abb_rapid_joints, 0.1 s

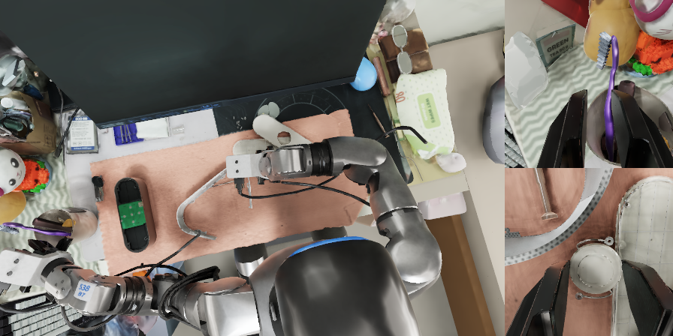R joints -74 -15 67 1 63 77 -8, 225 40 17, 12 22 -97, 98 -15 9, 36. L joints -10 45 70 -17 -10 78 -7, 153 515 167, 49 75 -45, 80 -59 -10, 17. Camera 162 64 743, 8 -2 -100, -22 -98 0
T_ROB_R: MoveAbsJ [-73.8,-15.1,67.2,0.6,62.7,76.6,-7.6], vmax, fine, tool0;
T_ROB_R: g_MoveTo 35.9;
T_ROB_L: MoveAbsJ [-9.5,44.5,70.1,-16.8,-10.2,78.2,-6.9], vmax, fine, tool0;
T_ROB_L: g_MoveTo 16.6;

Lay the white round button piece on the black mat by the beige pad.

T_ROB_R: MoveAbsJ [-77.5,-17.2,66.7,-1.3,70.4,76.7,-12.4], vmax, fine, tool0;
T_ROB_R: g_MoveTo 0.0;
T_ROB_L: g_MoveTo 17.2;
